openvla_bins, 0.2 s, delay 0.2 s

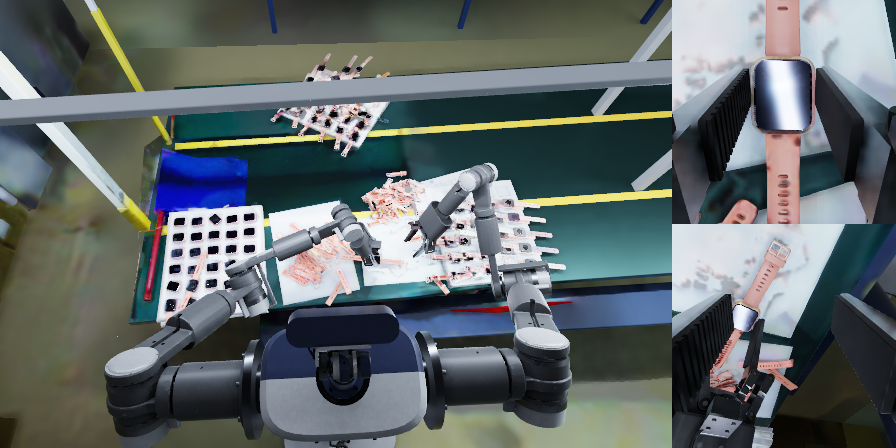R 251 77 1273, -30 57 77, 38 81 -45, 54. L 141 124 1378, 38 47 80, -12 88 -46, 35. Camera 1314, 0 -48 -88

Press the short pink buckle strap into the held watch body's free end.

128 128 128 128 128 128 191 127 130 133 128 128 128 0
